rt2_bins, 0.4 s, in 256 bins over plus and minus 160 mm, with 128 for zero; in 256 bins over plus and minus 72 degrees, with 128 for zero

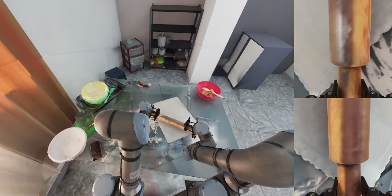R 441 -326 42, 42 -17 -89, 82 -35 46, 36. L 597 42 42, 42 -18 -89, -82 34 -46, 37. Camera -71 48 992, 67 4 -74, 5 -100 0

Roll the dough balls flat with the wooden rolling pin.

0 130 127 128 131 136 128 255 130 127 127 131 136 128 255
